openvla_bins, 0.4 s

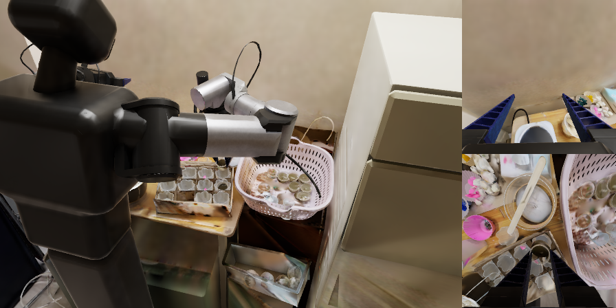R -29 29 1160, 8 69 72, 87 31 -39, 38. L -421 -285 1282, 41 -30 86, 91 24 -35, 103. Camera 840, 0 -78 -62

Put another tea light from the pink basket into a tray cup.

128 134 133 128 128 128 37 128 128 128 128 128 128 254
